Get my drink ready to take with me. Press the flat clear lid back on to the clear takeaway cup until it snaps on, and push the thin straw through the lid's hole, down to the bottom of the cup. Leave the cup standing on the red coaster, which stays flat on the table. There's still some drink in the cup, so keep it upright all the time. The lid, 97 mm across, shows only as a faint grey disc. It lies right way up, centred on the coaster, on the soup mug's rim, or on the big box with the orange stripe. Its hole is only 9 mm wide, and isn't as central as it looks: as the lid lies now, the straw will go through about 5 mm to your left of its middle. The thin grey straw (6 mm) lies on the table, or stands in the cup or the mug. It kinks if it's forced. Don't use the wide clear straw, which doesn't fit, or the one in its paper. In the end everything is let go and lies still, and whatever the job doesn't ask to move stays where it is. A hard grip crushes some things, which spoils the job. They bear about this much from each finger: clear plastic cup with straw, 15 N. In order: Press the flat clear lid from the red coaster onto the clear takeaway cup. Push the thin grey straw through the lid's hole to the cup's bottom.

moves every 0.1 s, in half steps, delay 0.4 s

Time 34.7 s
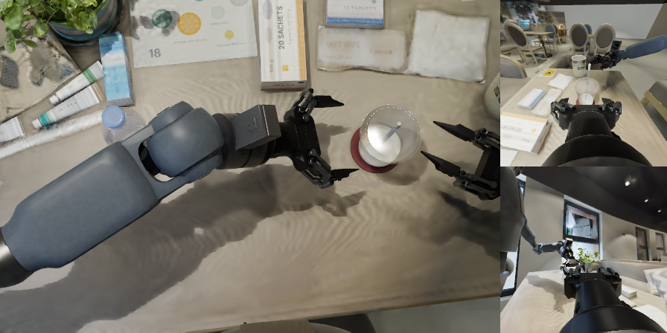C579 R562732305409484539540498592045e622706194 L540750309580557516521499402103e403709246

L498498496
hold
hold
hold
hold
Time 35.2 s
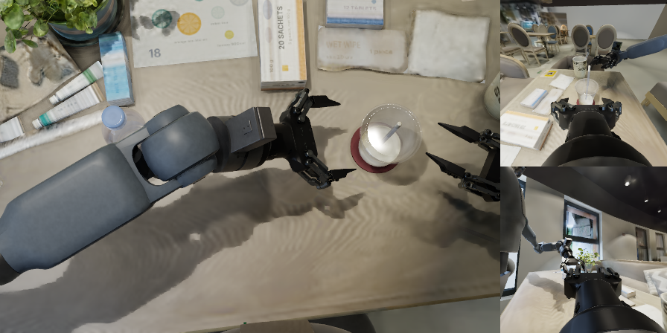C579 R563731304409484539540498592045e624704194 L538748308580557518522500402103e400706247

hold
hold
hold
hold
hold
